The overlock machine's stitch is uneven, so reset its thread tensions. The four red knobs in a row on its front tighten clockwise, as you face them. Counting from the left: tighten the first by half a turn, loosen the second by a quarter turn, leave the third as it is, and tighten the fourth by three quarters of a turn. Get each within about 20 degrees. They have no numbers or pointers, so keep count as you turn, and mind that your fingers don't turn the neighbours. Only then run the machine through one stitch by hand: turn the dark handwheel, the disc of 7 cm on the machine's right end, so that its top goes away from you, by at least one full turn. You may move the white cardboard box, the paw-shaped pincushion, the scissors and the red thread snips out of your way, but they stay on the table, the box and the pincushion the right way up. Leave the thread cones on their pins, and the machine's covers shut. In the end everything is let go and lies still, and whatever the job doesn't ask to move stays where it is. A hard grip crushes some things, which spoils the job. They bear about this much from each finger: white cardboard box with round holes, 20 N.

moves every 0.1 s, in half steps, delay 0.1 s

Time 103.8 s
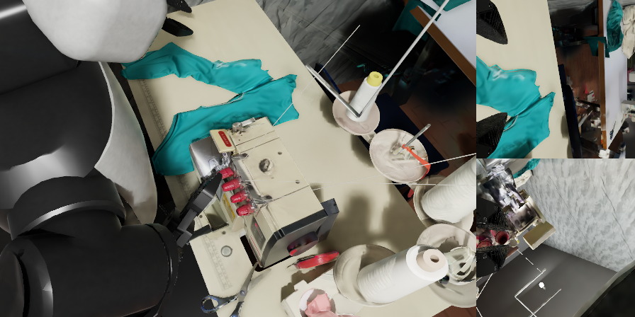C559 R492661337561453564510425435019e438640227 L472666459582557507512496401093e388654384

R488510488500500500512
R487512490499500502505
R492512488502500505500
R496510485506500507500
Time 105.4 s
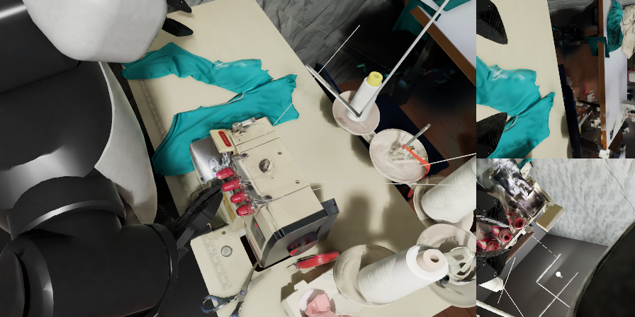C559 R493662328568451555515436424031e439640226 L472666459582557507512496401093e388654384

R507498505
R507498505
R508498506
R508496506
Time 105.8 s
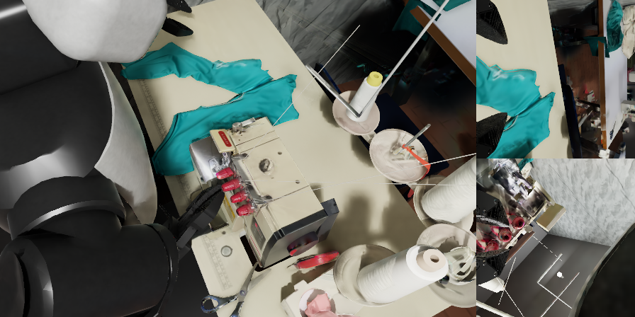C559 R493662329568452555516437424031e439640226 L472666459582557507512496401093e388654384

R508496506
R508498506
R508498506
R508496508
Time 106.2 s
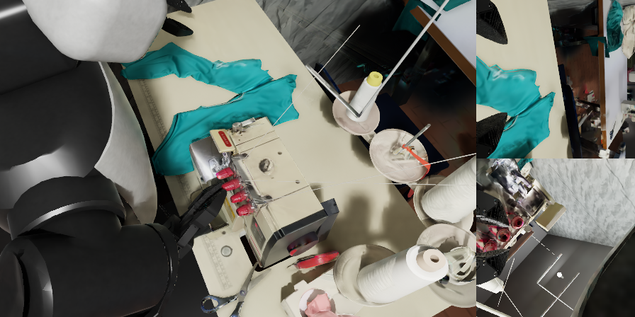C559 R495661329568452555516437424031e439640226 L472666459582557507512496401093e388654384

R505498504
R503500503
hold
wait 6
R500500500502500501478
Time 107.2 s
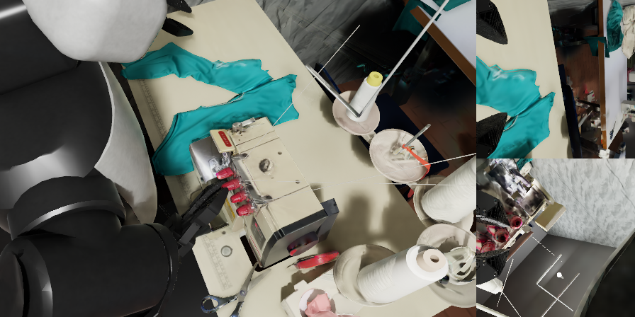C559 R495661330568452555516437424031e439640227 L472666459582557507512496401093e388654384

R500500500502500501478
R500500500500500500484
R502496496502500501491
R502496496502500501491
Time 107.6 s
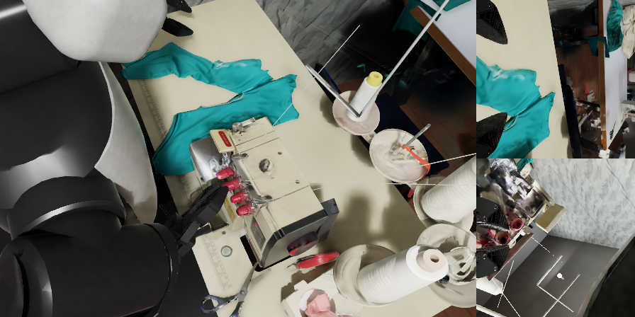C559 R495661331568452555517437424020e439640226 L472666459582557507512496401093e388654384

R502496496502502501491
R502496496493502495490
R502496494486502492490
R502496494475500487490
R502494494467500486490
R502494494465500485490
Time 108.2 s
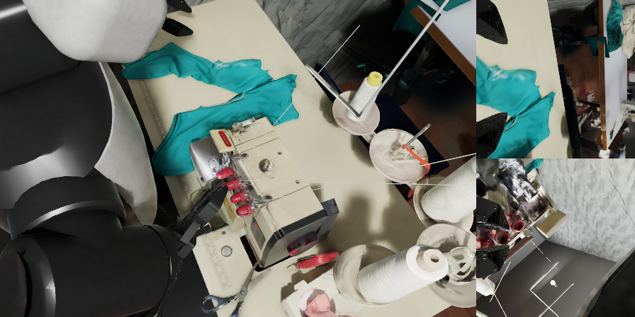C559 R495661331565456562512425435020e438637223 L472666459582557507512496401093e388654384

R502494494468502484490
R502494494468502484490
R502494494468500484490
R502494496468500484490
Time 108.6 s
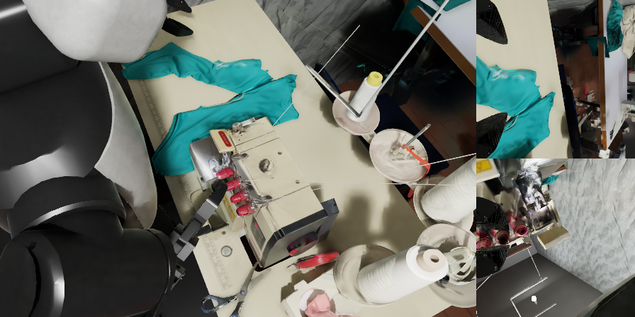C559 R495662331561467572503410456020e436631217 L472666459582557507512496401093e388654384

R502494496466502483490
R502494496466502483490
R502494496468500484490
R502494496468500484490
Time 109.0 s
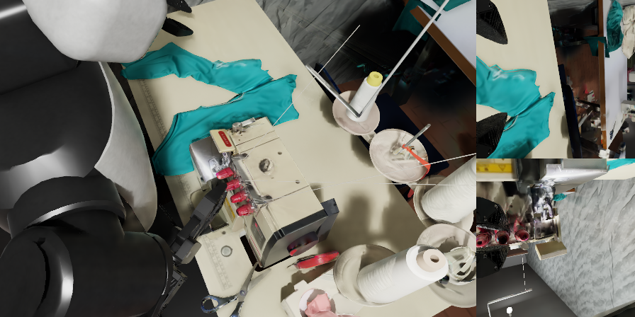C559 R495662331557481580491402483020e435624213 L472666459582557507512496401093e388654384

R501494498466500483490
R501494498466500483490
R501494498466500483490
R501494498468500484490
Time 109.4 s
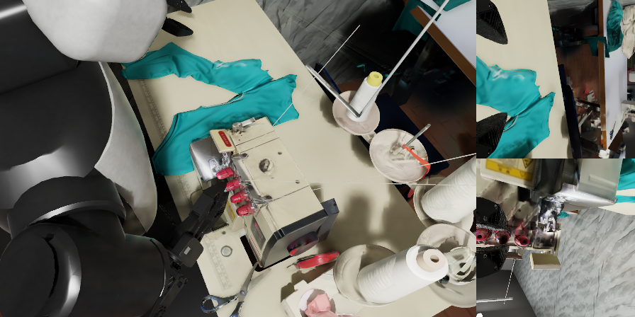C559 R495662331556496583479403509020e434618210 L472666459582557507512496401093e388654384

R501494498468500484490
R500494500466502483490
R500496500466502483490
R500496500467500486490
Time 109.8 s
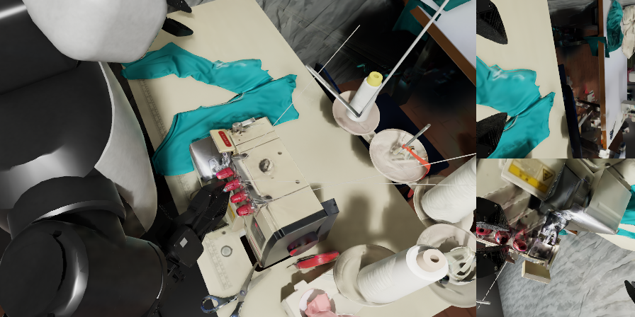C559 R495663331556509582469410531020e432614208 L472666459582557507512496401093e388654384

R500498500467500486490
R500500500472500488490
R501502498480500491490
R501500498491500496490
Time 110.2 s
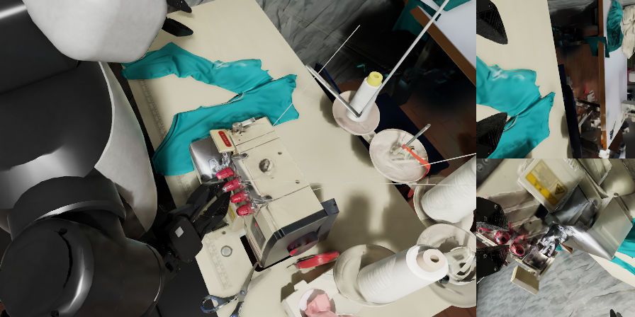C559 R495663330558522579460423550020e430611208 L472666459582557507512496401093e388654384

hold
hold
hold
R496500494498500499514
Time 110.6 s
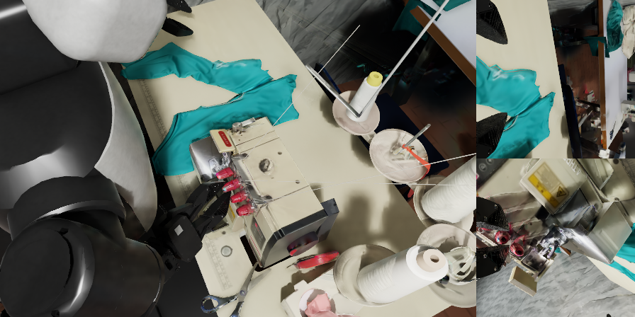C559 R495663330558522579460424551020e430610207 L472666459582557507512496401093e388654384

R492498488498500499513
R487498484499500502511
R487500484
R492502483497502501500
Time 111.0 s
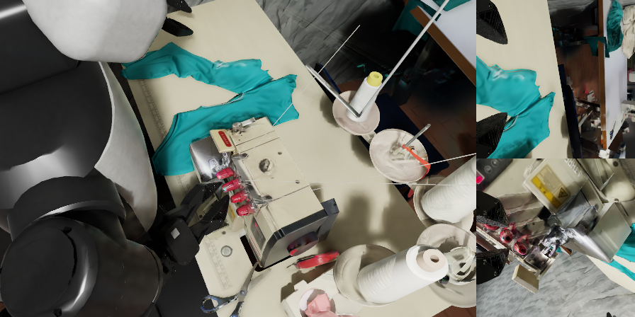C559 R494662328558522579460424551031e430607206 L472666459582557507512496401093e388654384

R497502481
R502502481496504498500
R504502480496504498500
R506504481496504500500
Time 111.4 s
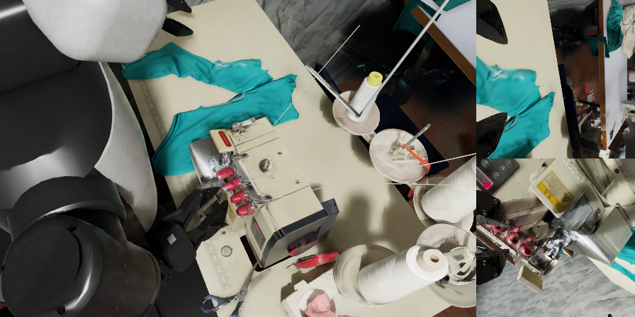C559 R494661324560522577460425553032e430604205 L472666459582557507512496401093e388654384

R506506481494504499500
R506504481494504499500
R506504481496504500500
R508502482496506498500
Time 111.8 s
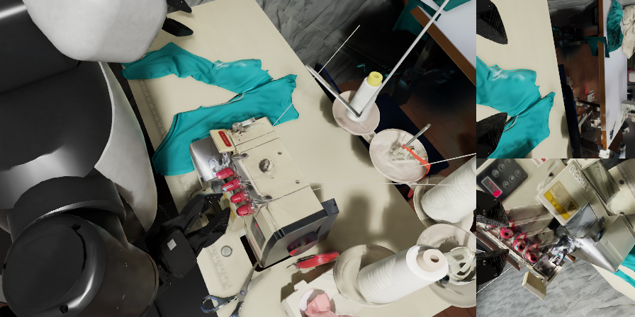C559 R495661321562524575461427556032e429602205 L472666459582557507512496401093e388654384

R508502482496506498500
R506506481496504500500
R506506481496504500500
R506504481496504500500
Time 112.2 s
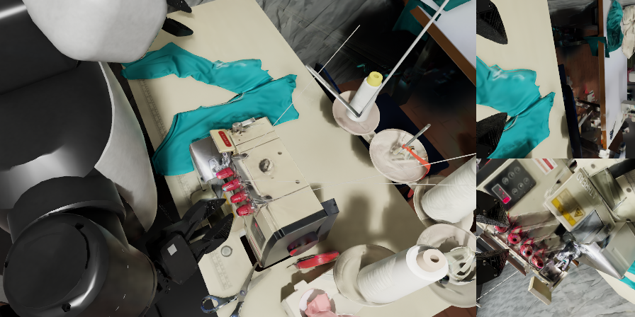C559 R497661318565524572462428558032e429599205 L472666459582557507512496401093e388654384

R506502481496506500500
R503502488
R504504491496502500500
R509504489496504498500
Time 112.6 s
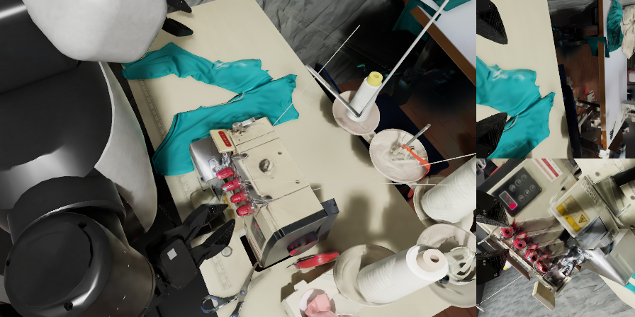C559 R498661315567525570463429561032e428598204 L472666459582557507512496401093e388654384

R507504490
R506506496
R506508501
R509508504
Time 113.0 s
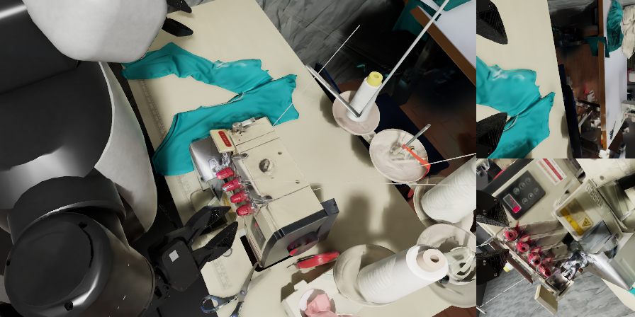C559 R499661314568525569463430562032e428598205 L472666459582557507512496401093e388654384

R510506502
R508504501
R506504502
R507504505
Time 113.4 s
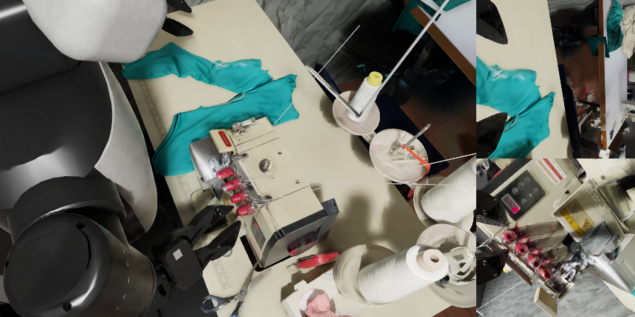C559 R501661315568526569463430562032e428599205 L472666459582557507512496401093e388654384

R507504505
R507504505
R505506504
R505504504
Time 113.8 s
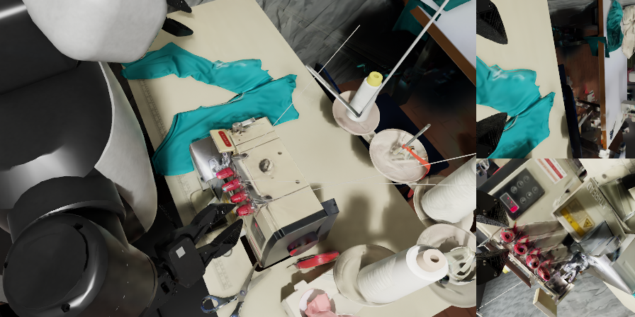C559 R502662316568525569463431562032e428601205 L472666459582557507512496401093e388654384

R505506504
R507506505
R507506505
R504504502
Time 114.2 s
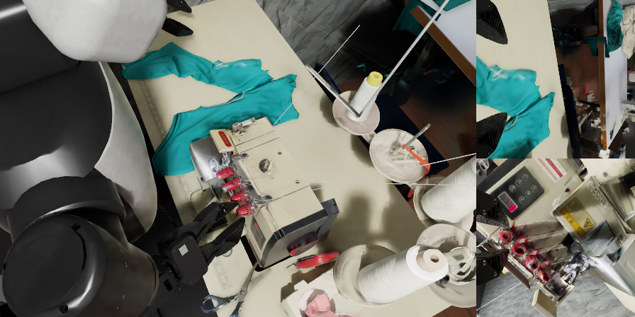C559 R503662317568525569463431562032e428602206 L472666459582557507512496401093e388654384

hold
hold
hold
R500504500497502501478
R500502500497502501478
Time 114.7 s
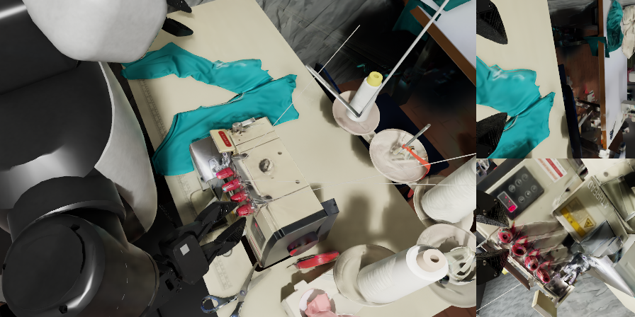C559 R503663317568526569464431562029e428603206 L472666459582557507512496401093e388654384

R500498500500500500483
R499498502500500500490
R499498502500500500490
R499498502500500500490
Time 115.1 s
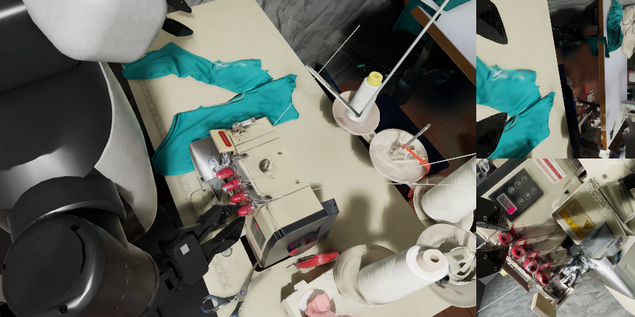C559 R503663317568527568464431563020e428603206 L472666459582557507512496401093e388654384

R500500500507500503490
R500502500517500507490
R500502500526498511490
R500502500531500513490
R500502500533500514490
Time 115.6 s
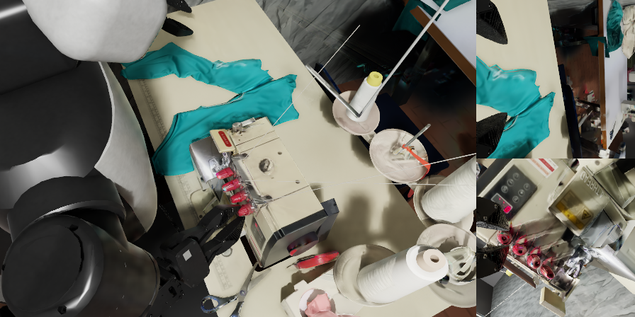C559 R503663317567521572470420552020e430604205 L472666459582557507512496401093e388654384

R500502500535500515490
R499502502535500515490
R499502502533500514490
R499502502533500514490
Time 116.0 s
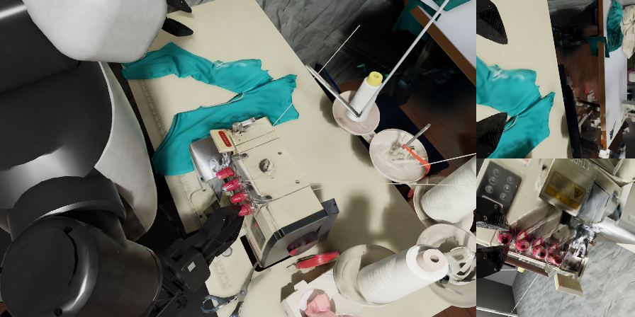C559 R503663317565509575480406529020e433608205 L472666459582557507512496401093e388654384

R499504502533500514490
R499504502533500514490
R499504502535498515490
R499504502535498515490
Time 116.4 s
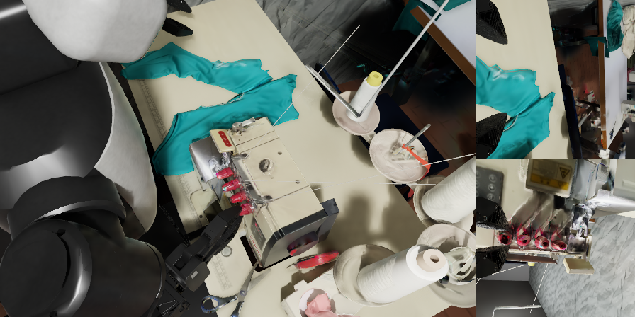C559 R503662317565497576491400503020e436612205 L472666459582557507512496401093e388654384

R499504502533498514490
R499504502532500516490
R499504502532500516490
R498504504535500515490
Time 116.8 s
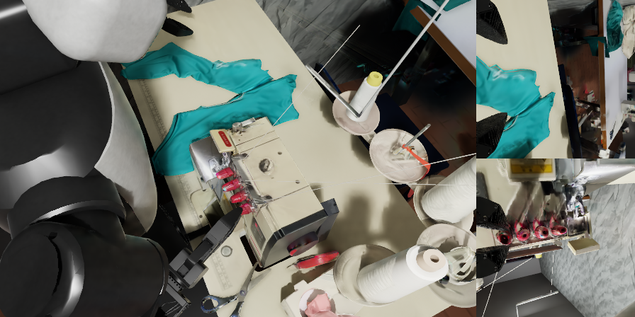C559 R503662317566485573502402478020e439617206 L472666459582557507512496401093e388654384

R498504504535498515490
R498504504534498517490
R498504504534498517490
R499504502532500516490
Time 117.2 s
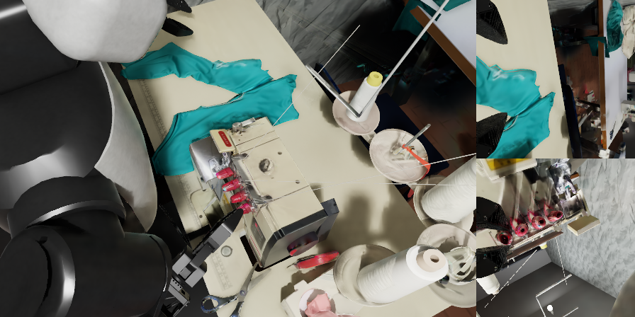C559 R503662317568474568513413453020e441623209 L472666459582557507512496401093e388654384

R499502502533500514490
R500502500528500512490
R500500500522500509490
R500502500510500507490
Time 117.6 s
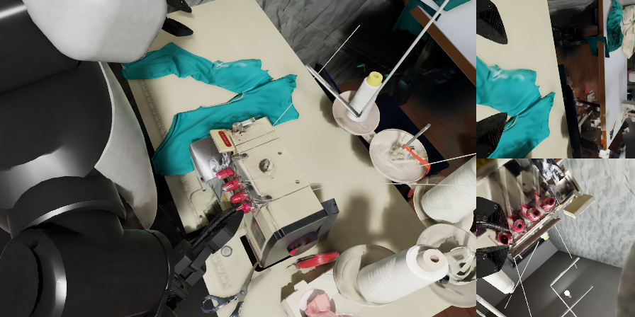C559 R503662317572466561521428434020e443628212 L472666459582557507512496401093e388654384

hold
hold
hold
R500502500500500500514
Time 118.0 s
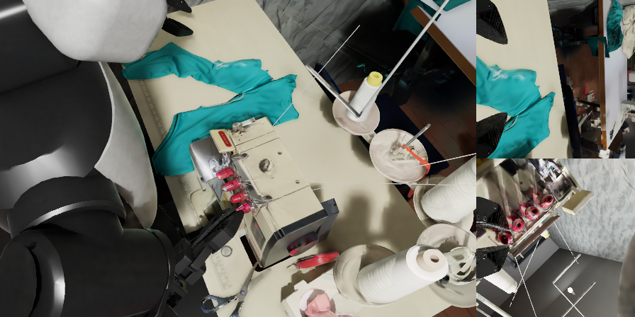C559 R503662317572466560522429433020e443629213 L472666459582557507512496401093e388654384

R500502500500500500513
R500502500500500500510
hold
hold
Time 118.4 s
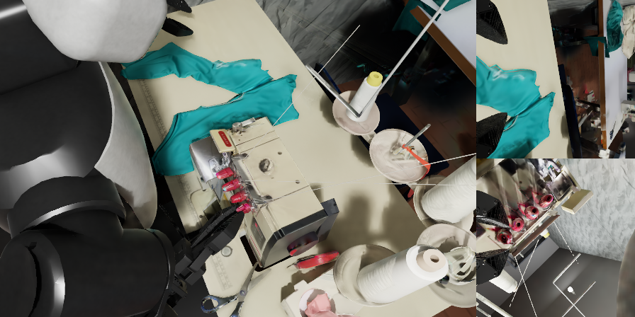C559 R503661317572465560522429433031e443629212 L472666459582557507512496401093e388654384

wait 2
R501498498485498494500
R502494496469498487500
R501492494464500482500
R498496495466500483500
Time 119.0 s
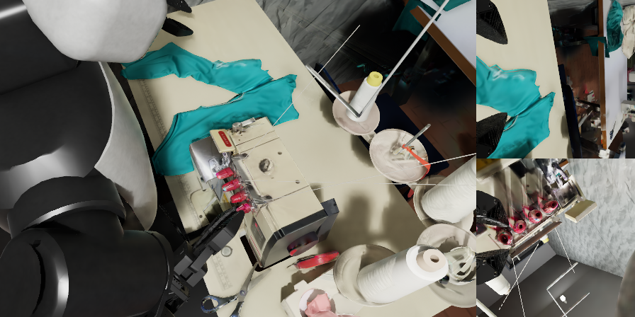C559 R503661317569470565517419445031e443625210 L472666459582557507512496401093e388654384

R497498497465500485500
R497498497465500485500
R499496497465500485500
R501498498465500485500
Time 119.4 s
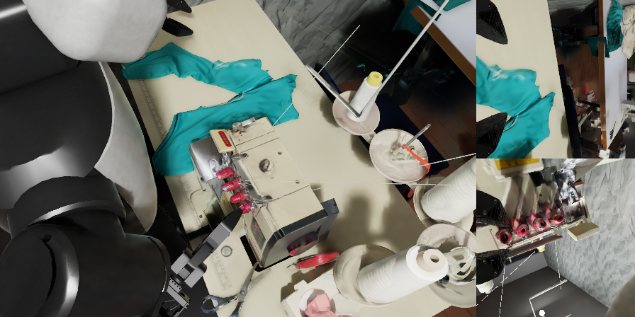C559 R503662317566482573506404471031e440618206 L472666459582557507512496401093e388654384

R498496499466500483500
R498498499466500483500
R499498497465500485500
R501498498465500485500
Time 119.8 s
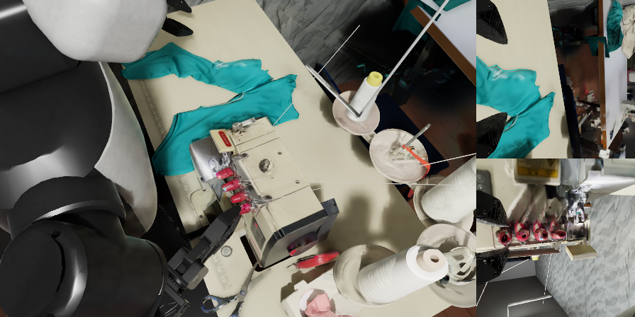C559 R502662317565493576494400497031e438613204 L472666459582557507512496401093e388654384

R501498498465500485500
R501498498466500483500
R501498498466500483500
R501498498465500485500
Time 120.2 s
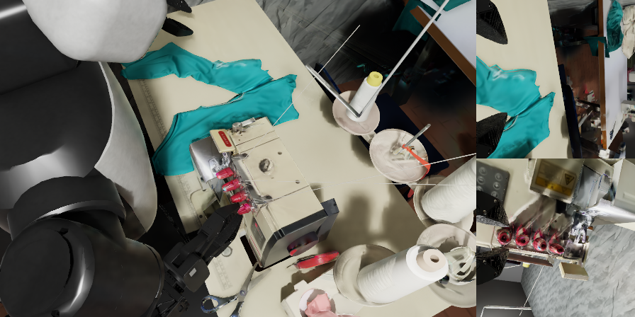C559 R502662317564504577483403519031e436609204 L472666459582557507512496401093e388654384

R501498498467500486500
R503498499468502484500
R505498498466502483500
R505498498465500485500
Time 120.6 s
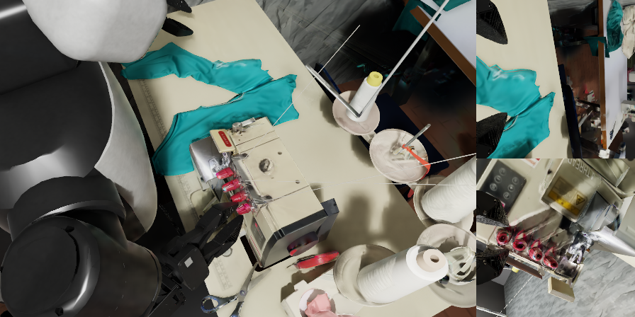C559 R502663318565516574473414543031e433606204 L472666459582557507512496401093e388654384

R505498498465500485500
R505498498466500483500
R505498498481500489500
R503496497
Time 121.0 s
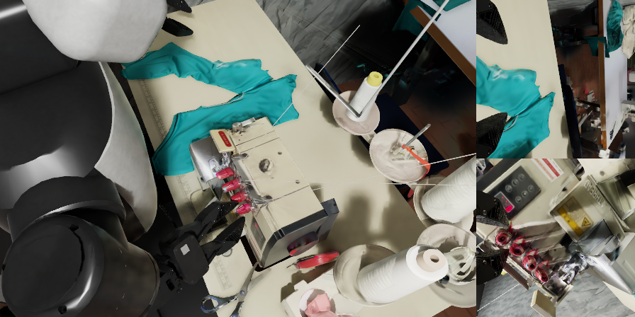C559 R503663317567527569463431562031e430603205 L472666459582557507512496401093e388654384

hold
hold
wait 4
R500500500500500500478
R500500500500500500478
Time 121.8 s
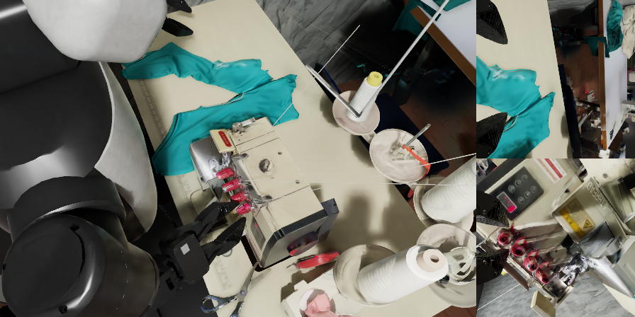C559 R503663317567527569463431562029e430603205 L472666459582557507512496401093e388654384

R500500500500500500484
R500502500500500500491
R500502500500500500491
R500500500500500500491
R501502498507500503490
R501504498517500507490
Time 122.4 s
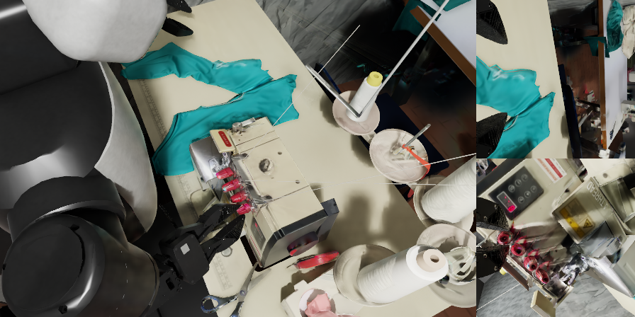C559 R503663317567526569464430562019e430603205 L472666459582557507512496401093e388654384

R501504498526500511490
R501506498530502515490
R501506498532502516490
R500504500534500517490
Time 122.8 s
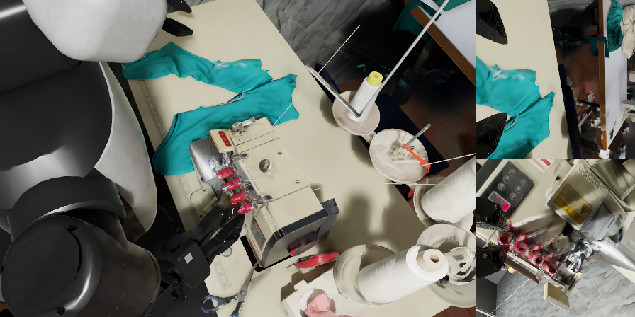C559 R503662317565516574472414543019e433606204 L472666459582557507512496401093e388654384

R500504500534500517490
R500504500534500517490
R500504500533500514490
R500504500533500514490
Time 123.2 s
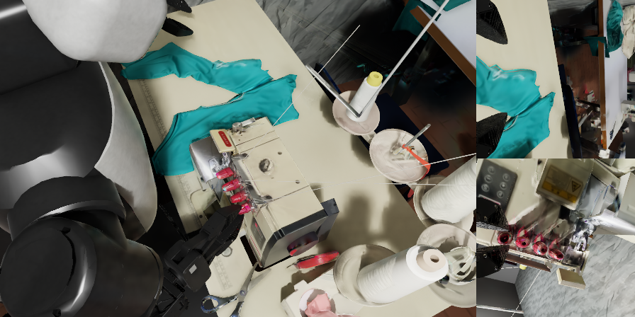C559 R503662317564505577481404522019e436609204 L472666459582557507512496401093e388654384

R500504500534500517490
R502504501534500517490
R501504503533500514490
R499504502533500514490
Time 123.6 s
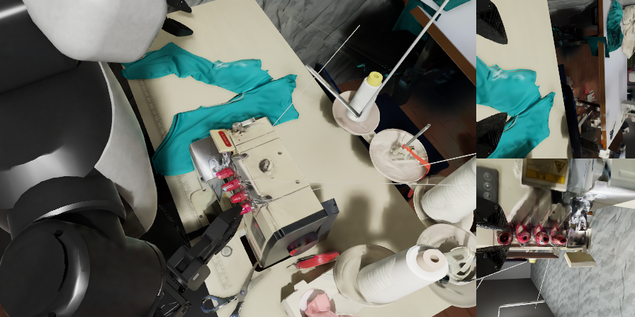C559 R503662317564491576494400494019e439614205 L472666459582557507512496401093e388654384

R499504502534500517490
R499504502534500517490
R501504503534500517490
R501504503535498515490
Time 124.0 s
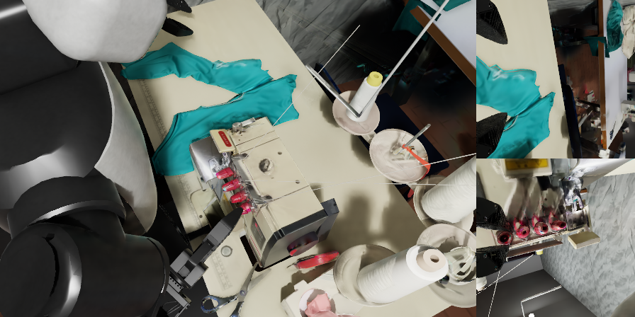C559 R503661317566481573504404471019e441618206 L472666459582557507512496401093e388654384

R499504502535498515490
R499504502532500516490
R501502503534500517490
R499502502534500517490
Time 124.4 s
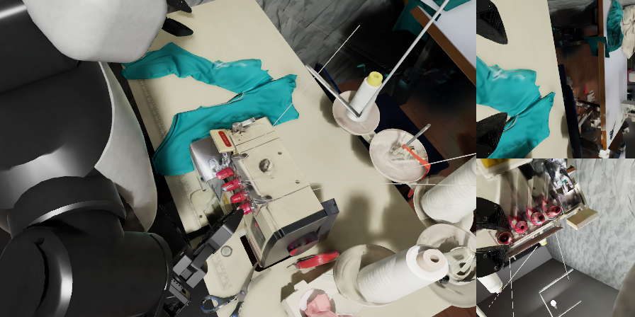C559 R503661317569470565516418445019e443625209 L472666459582557507512496401093e388654384

R500500500528500512490
R501498498520500509490
R500500500511500505490
hold
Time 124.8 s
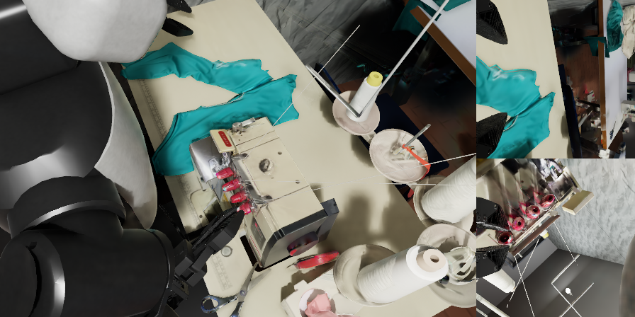C559 R503661317571465561521428434019e444629212 L472666459582557507512496401093e388654384

hold
hold
hold
R500500500500500500514
R500500500500500500514
